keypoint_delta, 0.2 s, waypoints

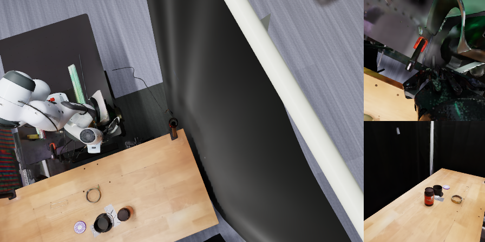R -495 1538 231, -12 98 12, 69 0 72, 18. Camera 1545, 0 98 21, 100 0 0

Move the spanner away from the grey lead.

R505436472512501511487501486
